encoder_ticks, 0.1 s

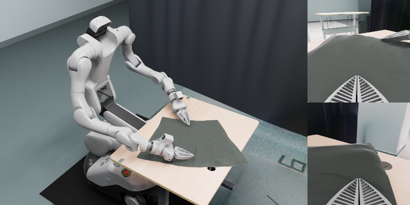R joints -65 -21 -5 -88 10 -19 34, 533 -146 18, 76 53 -36, 57 -82 0, 0. L joints 91 27 4 -117 -16 22 -21, 392 103 18, 76 -53 -36, -57 -82 0, 0. Base. Camera 999 -1314 1227, -43 71 -56, 86 52 0
1310,1807,1997,1049,2157,1826,2432,0,3079,2354,2096,721,1871,2296,1803,0,0,0,2048

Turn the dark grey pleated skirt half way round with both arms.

1357,1830,1969,1098,2144,1831,2420,0,3122,2350,2098,681,1882,2295,1822,0,0,0,2048
